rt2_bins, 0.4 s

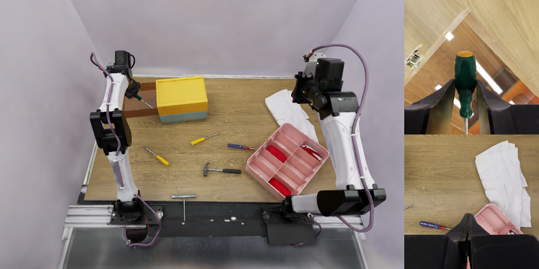R 368 -290 339, 81 3 -58, 4 -100 0, 0. L 529 369 141, 46 28 -85, 77 -61 21, 25. Camera -156 50 961, 49 -1 -87, 0 -100 1

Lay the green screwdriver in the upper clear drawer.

0 128 128 128 128 128 128 255 131 112 119 128 129 128 255
